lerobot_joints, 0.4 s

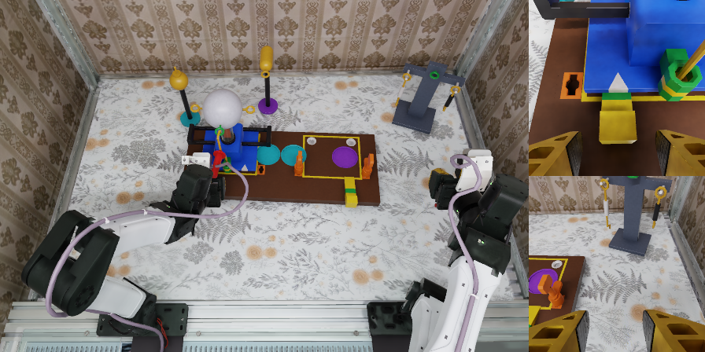R joints -30 36 33 -25 -27 -13, 255 -365 217, 91 -1 -42, -1 -100 -1, 35. L joints -30 82 28 13 -19 -19, 329 176 63, 78 -8 -63, -6 -100 5, 48. Camera -171 2 959, 50 3 -87, 0 -100 -3
{"right_j1.pos": -29.8, "right_j2.pos": 35.6, "right_j3.pos": 32.8, "right_j4.pos": -24.8, "right_j5.pos": -27.3, "right_j6.pos": -12.9, "right_grip.pos": 38, "left_j1.pos": -29.7, "left_j2.pos": 82.1, "left_j3.pos": 27.6, "left_j4.pos": 13.4, "left_j5.pos": -19.1, "left_j6.pos": -18.8, "left_grip.pos": 51}

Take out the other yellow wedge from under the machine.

{"right_j1.pos": -29.8, "right_j2.pos": 35.6, "right_j3.pos": 32.8, "right_j4.pos": -24.8, "right_j5.pos": -27.3, "right_j6.pos": -12.9, "right_grip.pos": 39, "left_j1.pos": -28.7, "left_j2.pos": 88.1, "left_j3.pos": 28.8, "left_j4.pos": 17.5, "left_j5.pos": -18.1, "left_j6.pos": -17.5, "left_grip.pos": 51}
